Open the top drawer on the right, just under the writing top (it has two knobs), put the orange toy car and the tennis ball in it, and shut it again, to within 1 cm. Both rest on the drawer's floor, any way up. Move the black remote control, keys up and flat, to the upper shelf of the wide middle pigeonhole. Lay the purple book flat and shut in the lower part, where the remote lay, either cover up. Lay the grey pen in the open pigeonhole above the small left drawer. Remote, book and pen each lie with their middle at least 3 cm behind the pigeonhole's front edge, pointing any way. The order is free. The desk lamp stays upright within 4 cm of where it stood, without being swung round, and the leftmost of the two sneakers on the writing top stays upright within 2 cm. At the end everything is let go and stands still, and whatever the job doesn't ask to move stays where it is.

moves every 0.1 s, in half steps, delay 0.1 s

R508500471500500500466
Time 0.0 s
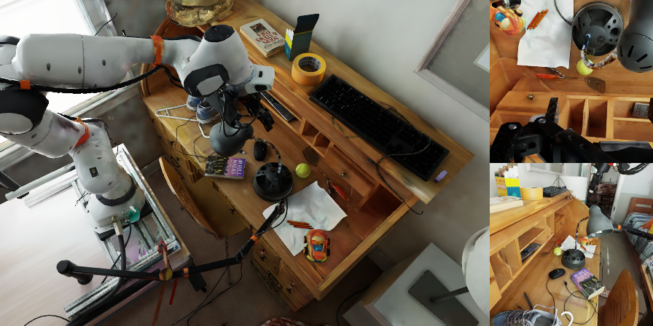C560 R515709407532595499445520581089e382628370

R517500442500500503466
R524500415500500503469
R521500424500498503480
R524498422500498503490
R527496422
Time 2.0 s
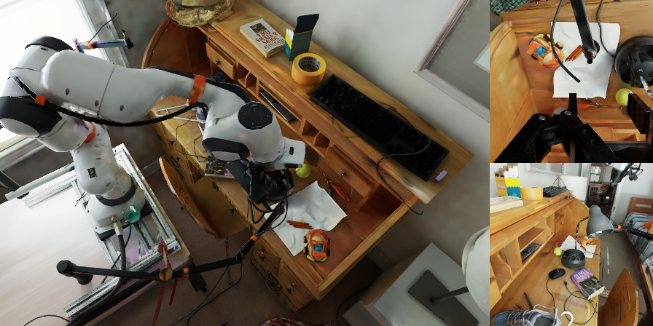C560 R529720355523597504444510582055e399629370

R546530431503494500500
R547536420506494501500
R541528432
R543532430
R544536429502496503500
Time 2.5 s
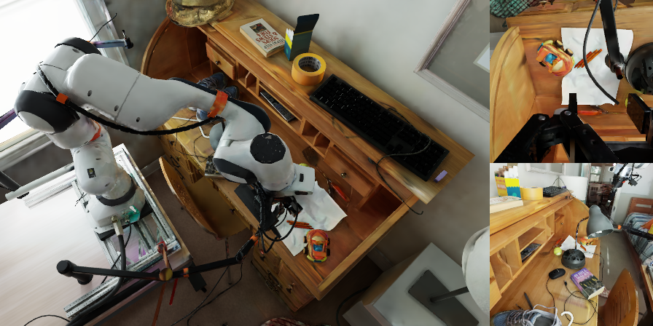C560 R533727343521597507442507581055e409631372

R547540422504494502500
R538532434502494503500
R535538434504494505500
R536542435505494504500
R539548428505494504500
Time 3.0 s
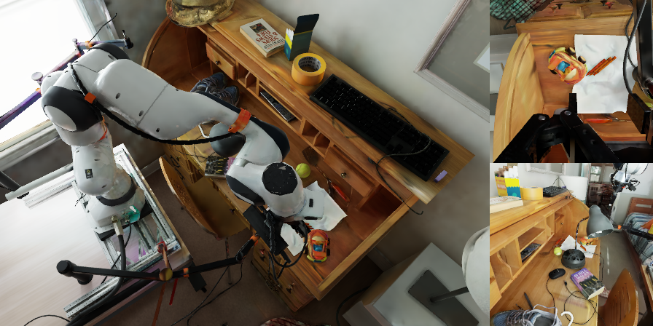C560 R538735332520597510441504581055e422635374

R533538440505494504500
R532546443505494504500
R535552446507494502500
R535560444508494501500
R531548454506494501500
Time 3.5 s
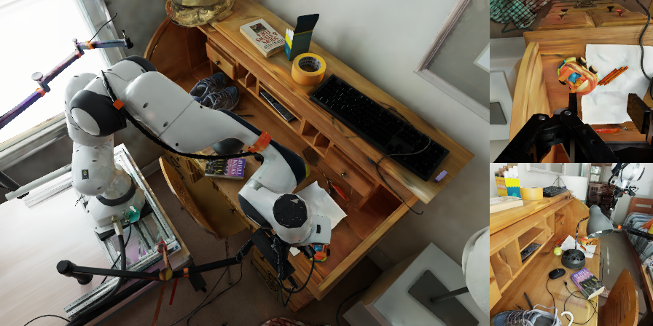C560 R542745321518598513440501580055e434641373

R529554456506494501500
R530560457507494500500
R531568454509494498500
R527554462509494498500
R524560465508494497500
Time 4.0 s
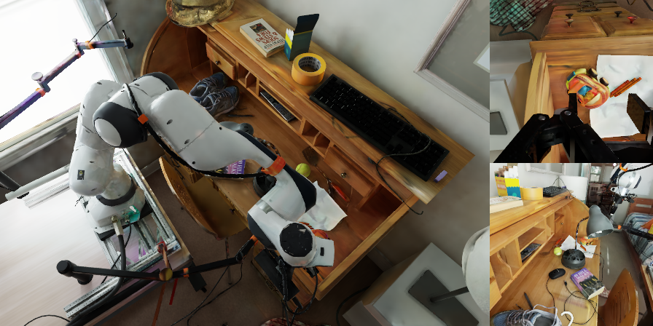C560 R544757312516598515440498580055e444649369

R523566468508494497500
R523574468508494494500
R522560473506494495500
R521564472505496494500
R521570474506496491500
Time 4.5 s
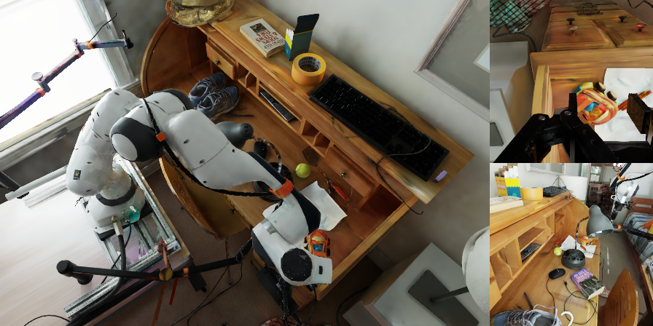C560 R544770307515597519438495578055e450656365

R521580474506496491500
R519564476504496492500
R518568477503498490500
R518572481502498489500
R517582482503498488500
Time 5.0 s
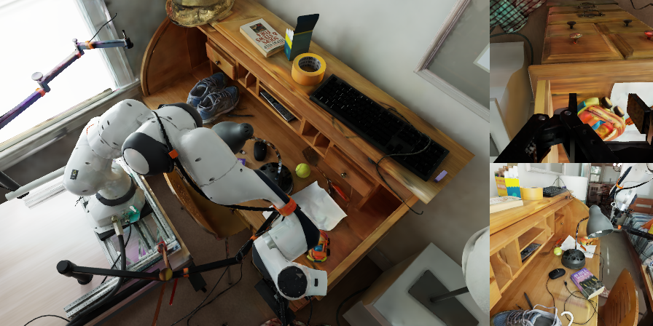C560 R544784305517596522437493578055e455664360

R515566484503498490500
R514570485502498489500
R514572485503498488500
R513582488503498488500
R513566488502498489500
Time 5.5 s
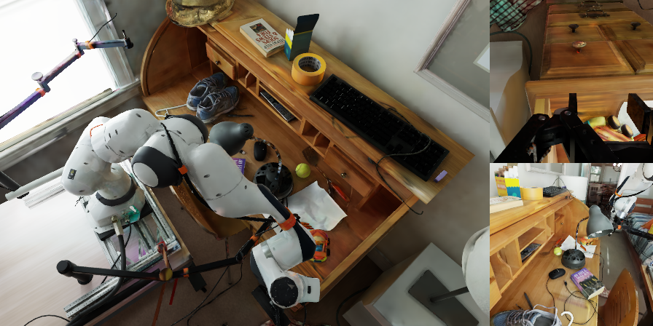C560 R542799304519595524437493577055e458671356

R512570486502498489500
R513574488503498488500
R514582489502498486500
R515566486502500489500
R516570488502500489500
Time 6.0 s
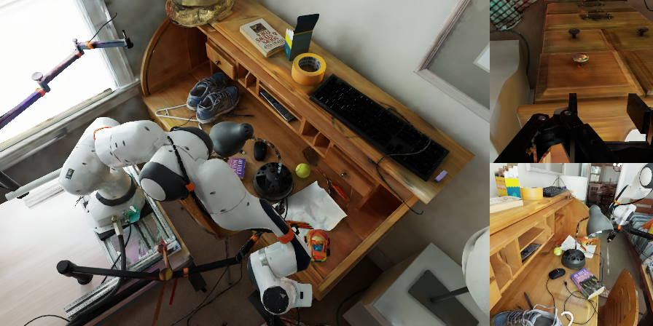C560 R541814303522594526436493577055e461679352

R518574491502500489500
R520584493502498486500
R520568490500498487500
R522574493502500489500
R528576494500500490500
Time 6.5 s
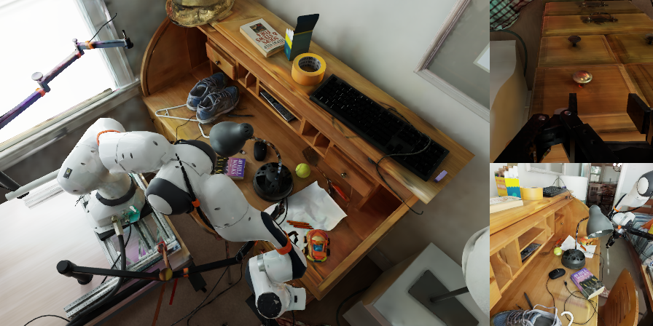C560 R540828304524593528436493577055e463689348

R532580499500500487500
R530568497499500488500
R534560499500500490500
R538548501498500491500
R542538503498500491500
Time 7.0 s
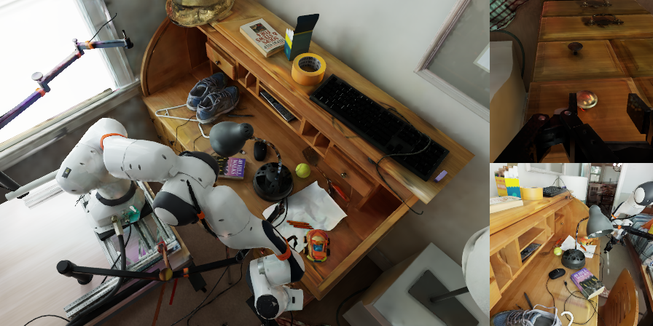C560 R542841306525592529435493576055e464699346

R540532503498502491500
R536528501500502493500
R532524499500502493500
R530520497498504494500
R529518498498504494500
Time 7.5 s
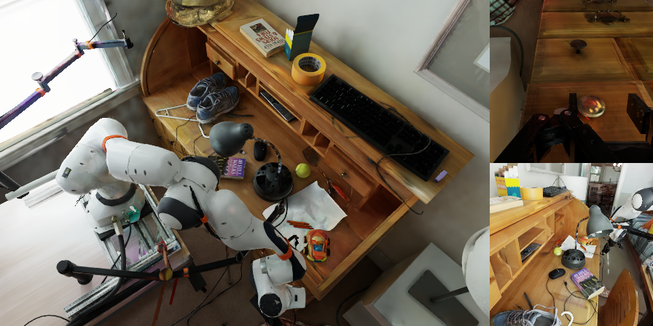C560 R545847308526592530434494575055e465705346

R529516498498504494500
R527516500499506496500
R523512498499506496500
R521506494499506496500
R518502494499506496500
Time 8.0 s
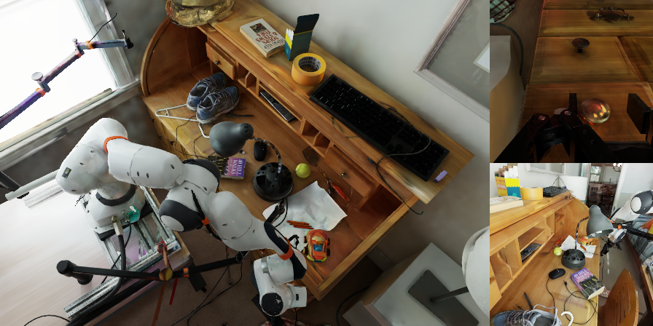C560 R547849309527592530434495575055e465708346

R517500492499506496500
R517498492499506496500
R517498492499506496460
R514500495500504497460
R508500497500502497460
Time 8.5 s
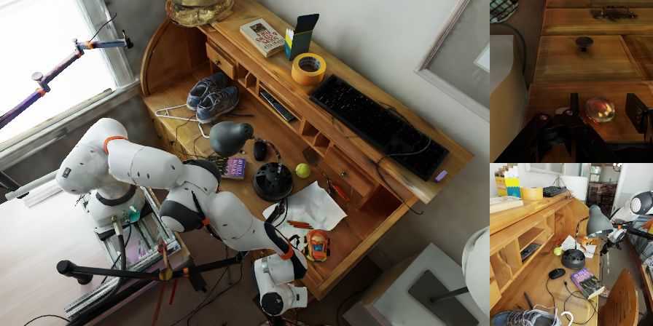C560 R548849309528591529435496576041e465709346

R505500496500502500460
R500500497500502500469
R500500497500500500469
R500500497500500500469
hold
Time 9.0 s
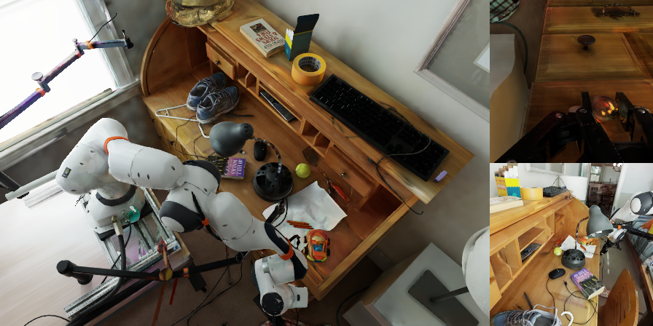C560 R549849309529591529435496576031e465709345

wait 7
R479500478
R456500458
R439500446
R418500427
R400500413
R398500411
R394500409
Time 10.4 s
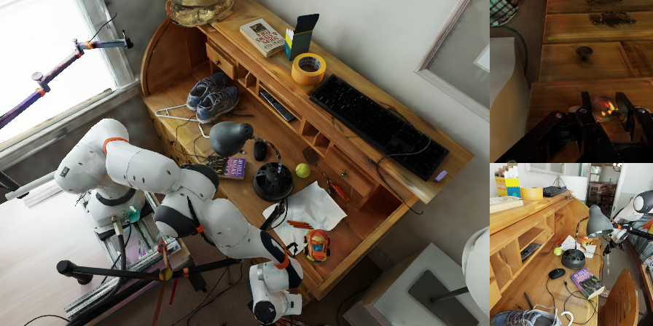C560 R541849302530590531436494577031e462707340

R394500409493498500490
R402500416493498500490
R402498416493498500490
R401498414493498500490
R407498420493498500490
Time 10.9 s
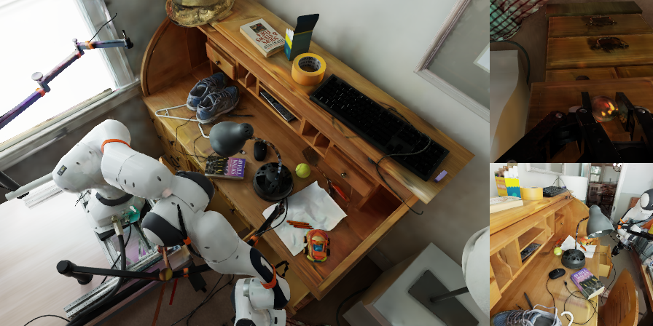C560 R527849291530590531437494577031e458704333

R410498423493496500490
R416498428494496502490
R424498435492496503490
R431498442492496503490
R439498448492496503490
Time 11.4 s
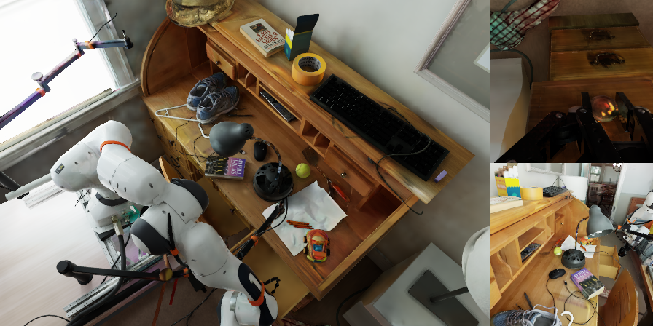C560 R517849282531590531437495578031e454703327

R446498455492494503490
R457498462491494504490
R464498469491494504490
R468498474491494504490
R471498474491494504490
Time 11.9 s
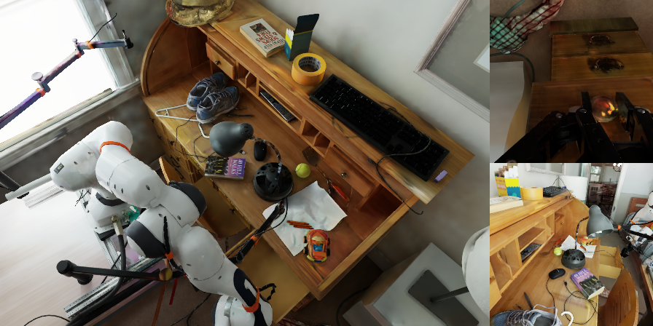C560 R514849279532590531438495578031e453702325

R474498479491494504490
R480498483491494504490
R485498486491494504490
R488498491491494504490
R494498495491494504490
R494498495491494504490
R494498495491494504490
R494498495491494504490
R494498495491494504490
R494498495491494504490
R494498495491494504490
R494498495491494504490
R494498495491494504490
R494498495491494504490
R494498495491494504490
R494498495491494504490
R494498495491494504490
R494498495491494504490
R494498495491494504490
R494498495491494504531
R494498495491494504531
R494498495491494504531
R494498502495494504523
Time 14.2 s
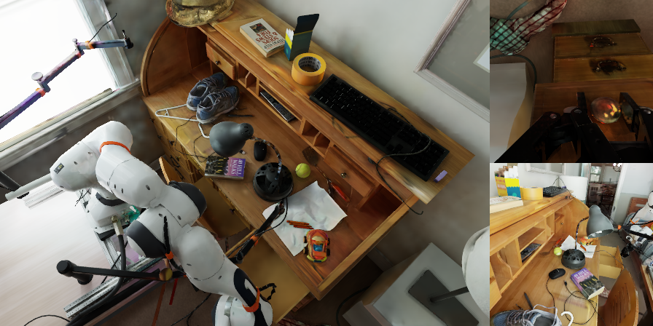C560 R514849278531590529438497578049e453702326

R492498509498492504513
R489498506500494503500
R488498504500494503500
R488498504
R489498506
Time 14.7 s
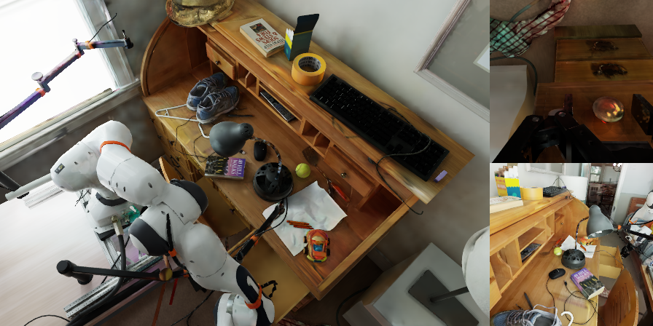C560 R514850278530591528436497577063e454702327

R492496506
R496494505
R499494506
R501492504
R501492504
R501492504
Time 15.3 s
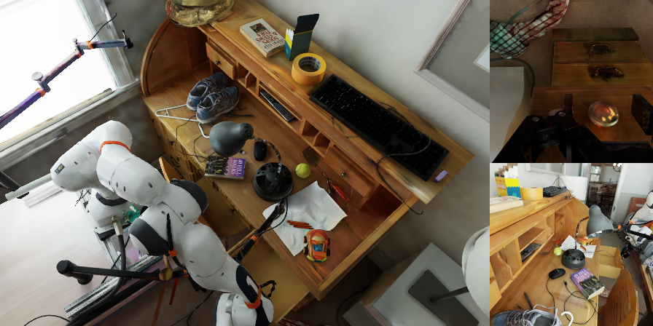C560 R513850278529592528435497576063e454701327

R499456498508516501526
R496422495514532502526
R497390492518546501523
R500372493521554502513
R510376503523558500500
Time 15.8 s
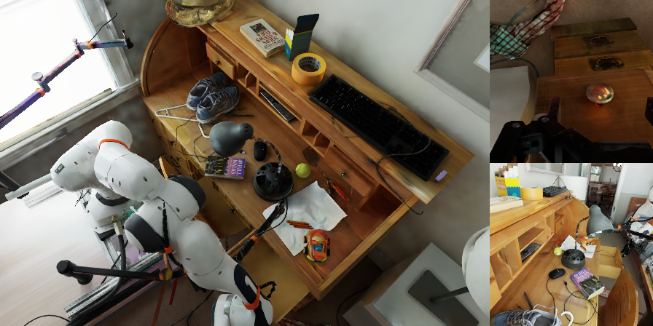C560 R513838277531590529447491584089e452693328

R517386512522558503500
R528404527522560506500
R537418532522560509500
R548430541521560512500
R554438542520558513500
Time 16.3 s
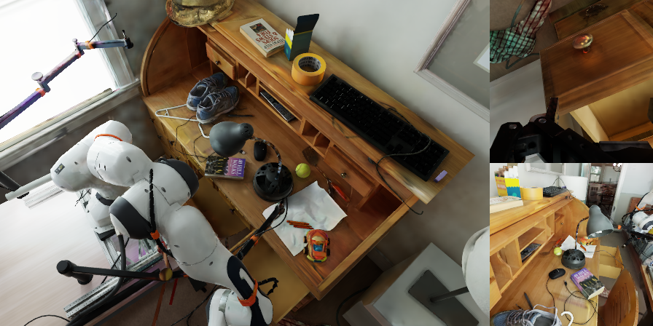C560 R518819280538588530477478595089e450678332

R558444541518560514500
R562448539515560514500
R565452536514560515500
R566456535512560516500
R566460535512562516500
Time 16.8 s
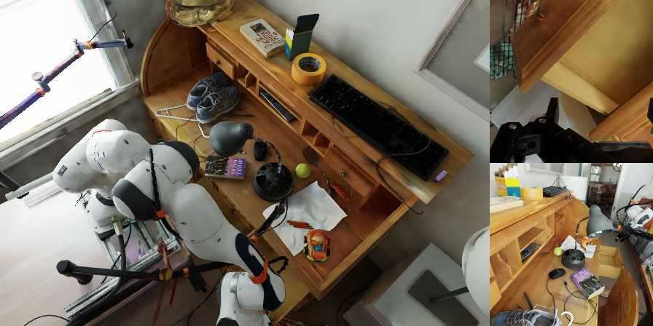C560 R529809290538588529509465593089e452671340

R566462535510562517500
R565466536509562518500
R564468539509560518500
R563470540507560520500
R561472542506558521500
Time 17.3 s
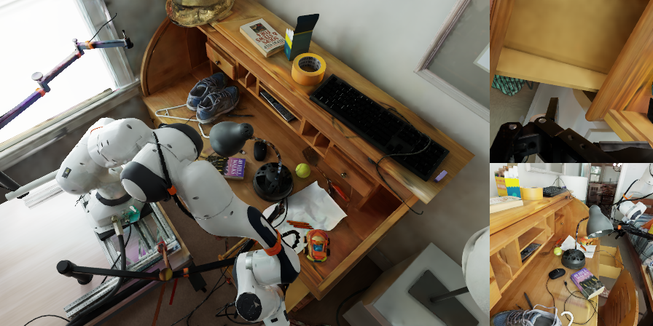C560 R541801300537590524543460581089e455668351

R558476541505558524500
R561478542504558522500
R564480542502558523500
R567484542502556523500
R566488545501556524500
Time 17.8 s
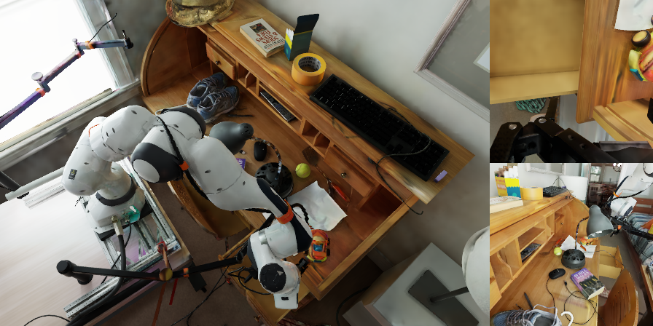C560 R549796312530594518572465560089e458667362

R568492547501554524500
R566500548502554526500
R566506548502554526500
R568510547502554526500
R569512548500552527500
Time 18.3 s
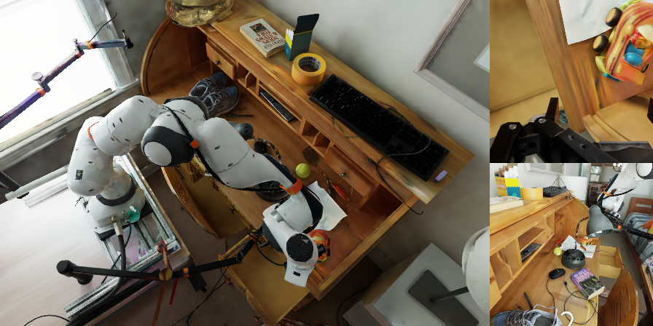C560 R558792324520597514592477532089e460669372

R568512547500550527500
R567512542500544523500
R561514534497538520500
R549518518497526512500
R544518515496522511500
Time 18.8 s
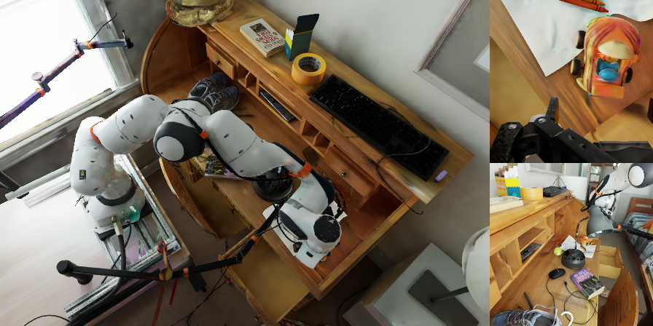C560 R565790333510599513599489508089e464675376

R538518514497520510500
R538516517497518510500
R536516518497516510500
R536516518497514510500
R536516518496514508500
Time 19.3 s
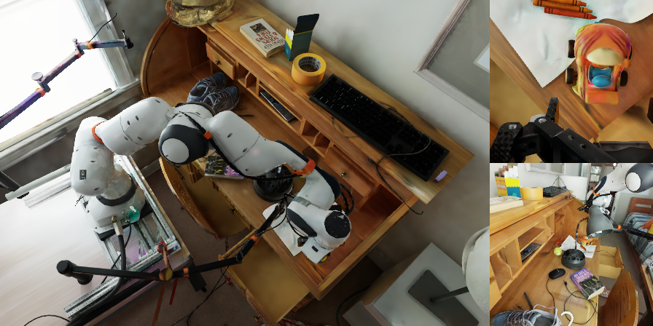C560 R567790335506599514600495499089e465679377

R536516518496514508500
R532518516495512506500
R528518511496510505500
R523518508495506504500
R522518506497504502500
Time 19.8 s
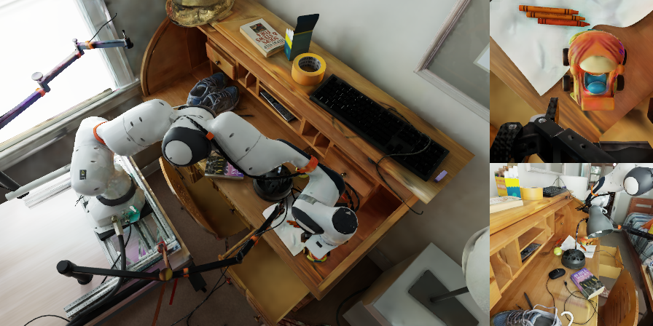C560 R569790337503599514600498493089e466682377

R521518504
R521518504
R521514504
R517508502
R514500502
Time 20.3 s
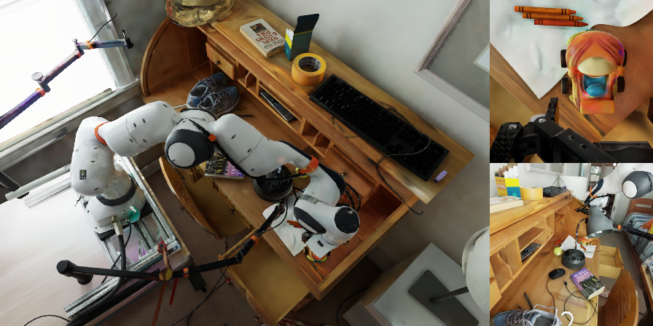C560 R571793338502599512600499492089e467684377

R507494500
R503492498
R499494498
hold
hold
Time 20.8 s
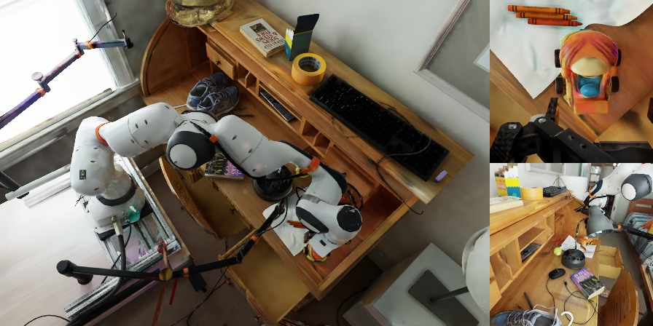C560 R572792337503599512600498492089e468686377

R497500502
R498500504
R498500504
R498500504
R498500504
R498498504
R498498504
R496528508
R497558512500498500500
R497566510
R502584506496496498500
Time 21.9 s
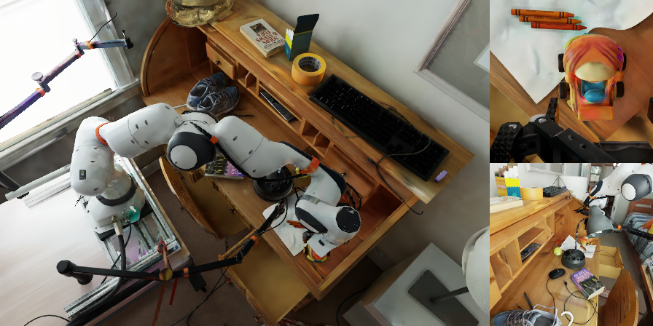C560 R571797340501599514600500492089e468688377

R507594502495494496500
R510584500495494496500
R515572496496496495500
R520558493496496495500
R523538490497496492500
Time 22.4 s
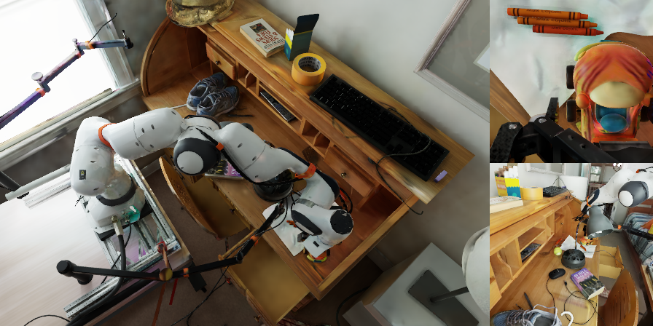C560 R569810342499599513600502494089e470693377

R522524489497498492500
R520516490498498494500
R520512490498498494500
R518510491498498494460
R518510491498498494460
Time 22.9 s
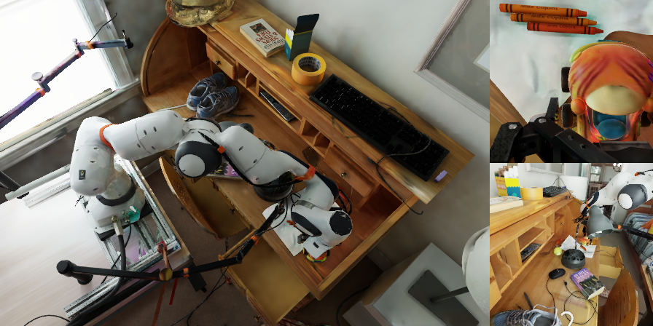C560 R569812342499599512600502494086e470696376

R515510494498498494460
R509510496499498496460
R508510497500498497460
R505508496500500497460
R503508498
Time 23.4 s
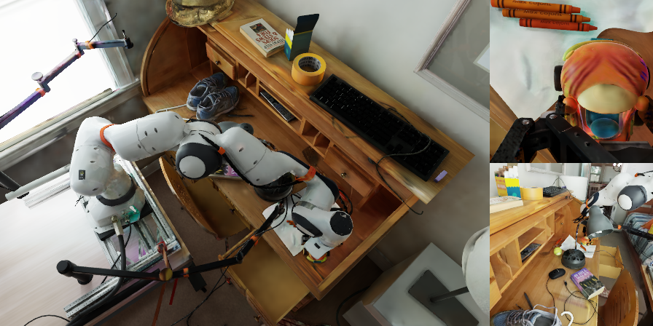C560 R571812341501599511600500495075e470697376

R502508499
R501508502
R500508503
R494482495
R485454486503500500490
R474428479
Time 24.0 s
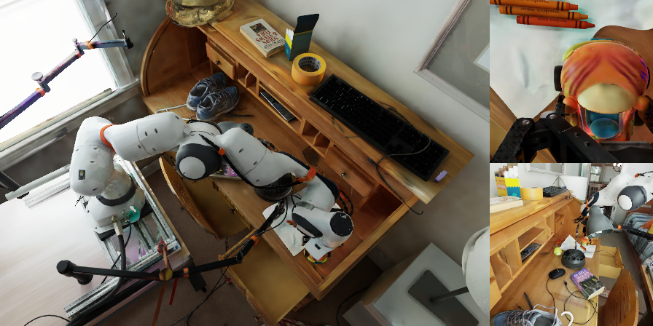C560 R572812340502599511600499495075e470696375

R465402476505502504490
R466408485504502505490
R464424499505502506490
R463444510506500508490
R461460512504500509490
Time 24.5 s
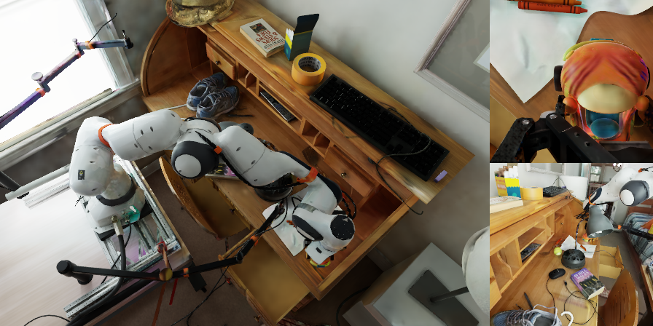C560 R572804335504599511600497494075e469692374

R464466512504500509490
R465466514503500508490
R471466512502500506490
R478470507
R481482502
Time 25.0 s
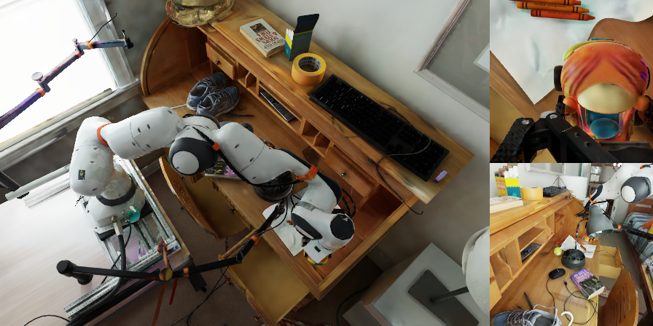C560 R569801337502599514600499494075e468688375

R488494497
R492504493
R500508493
R505506494
R509504496
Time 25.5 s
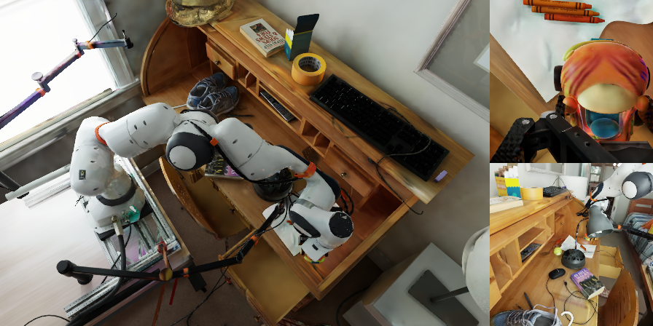C560 R566799337500599514600501494075e468685376

R510504497
R510504497
R510504497
R510504497
R509504496
R508504497
R506506495
R505506496
R504504495
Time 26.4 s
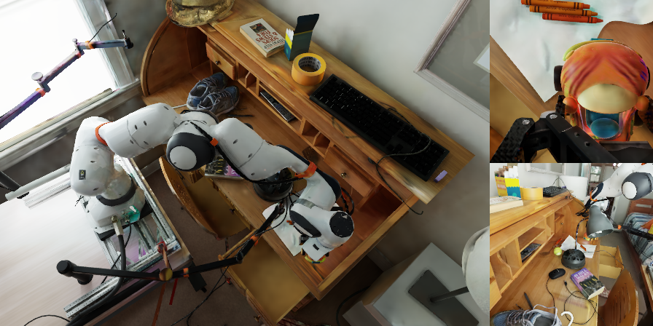C560 R567800337500599513600500495075e468686376

R502502496
hold
hold
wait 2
R480500480
R459500458503502500490
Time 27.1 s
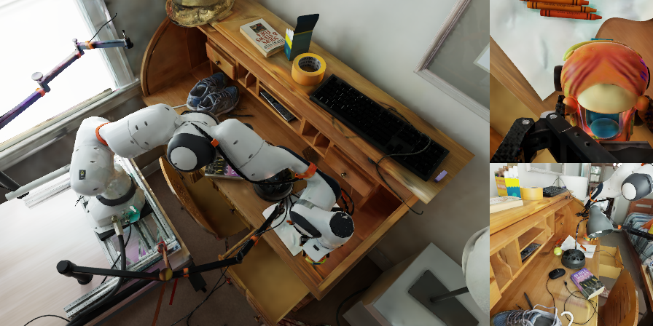C560 R567800336501599512600500495075e468686375

R438502441
R444498455
R437492460506500501490
R432486463508500501490
R423484458508500501490
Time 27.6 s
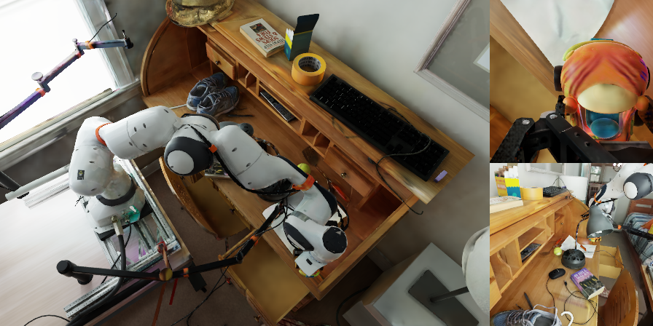C560 R559802324499599512600502493075e467685372

R437484472507500500490
R434486469509500498490
R432490469509500498490
R424494462509500498490
R439492476508500497490
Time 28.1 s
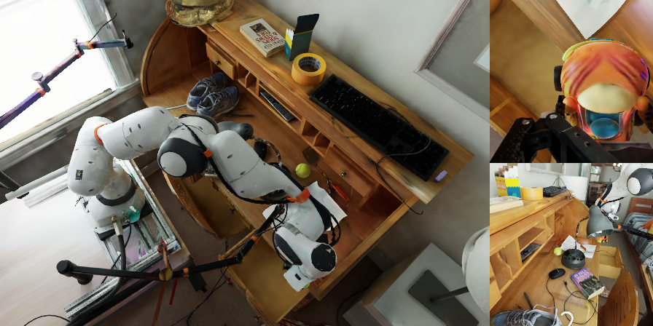C560 R549803313498599513600503493075e466681368

R441502474508502497490
R439512476509502496490
R433522470509502496490
R450516483509502496490
R458532491511502494490
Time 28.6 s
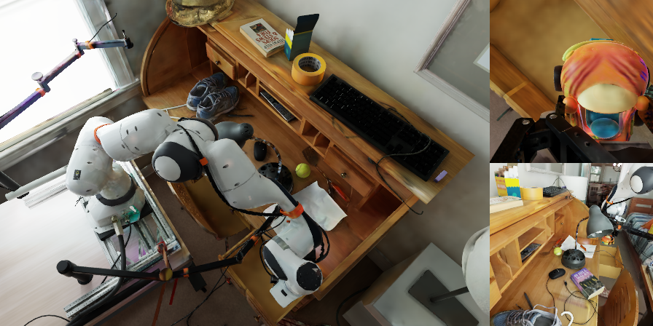C560 R537807303496599514600505492075e465680364

R468548497511502492490
R468568497511502492490
R474588499510502493490
R481598504508502494490
R493602510508502494490
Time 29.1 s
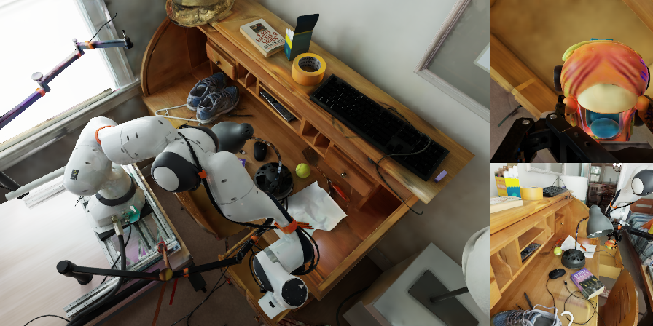C560 R531818300498598518599504490075e465684359

R504572512505500494490
R511572512505500494490
R515576514507502492490
R515582514507502492490
R513570510507502492490
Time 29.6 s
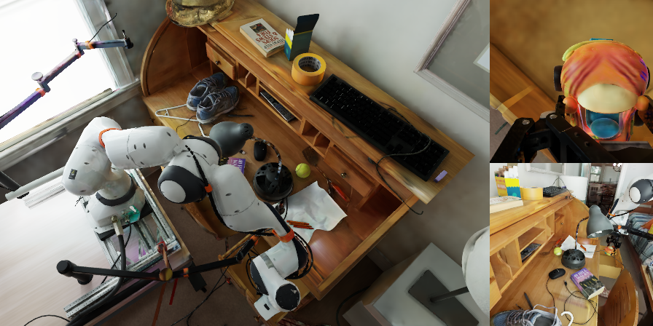C560 R530833302498598519599504490075e467693356

R512564509505502494490
R514556509506502491490
R516548511506502491490
R514542509505500494490
R512536509505500494490
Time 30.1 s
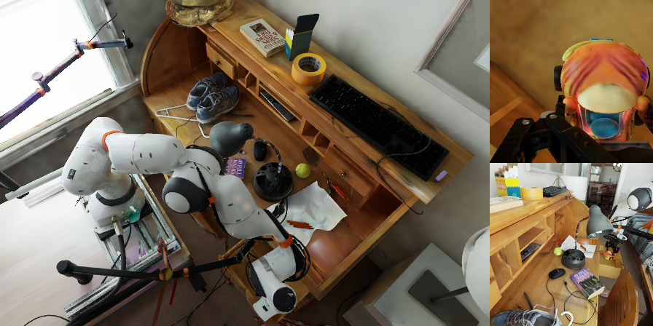C560 R530843302499598520599503490075e467702354

R513530508505502494490
R512526509505502494490
R512524509505502494490
R512524509505502494490
R510524510505502494490
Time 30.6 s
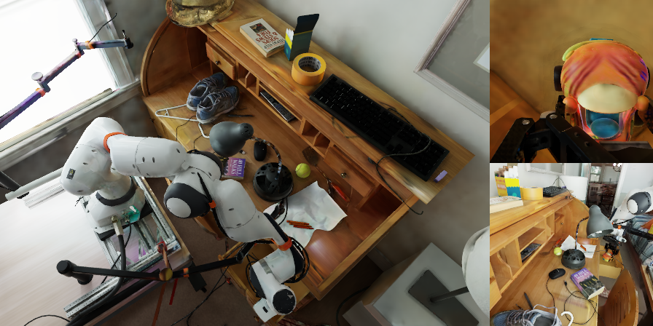C560 R530848302499598521599503490075e467706352

R510518510505502494490
R510512510505502494490
R510506510504502492490
R510504510502502493490
R510502510504502495490
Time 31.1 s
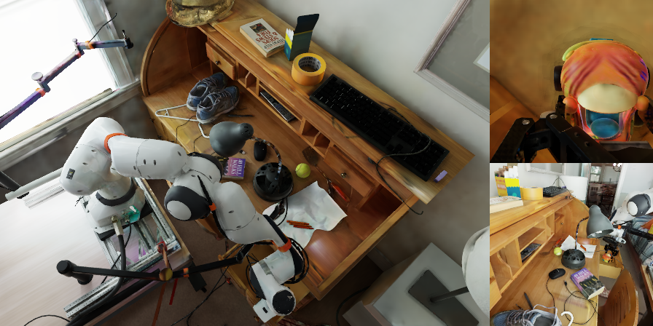C560 R531850302500598521599502490075e467708352

R504502509
R502502506
hold
hold
hold
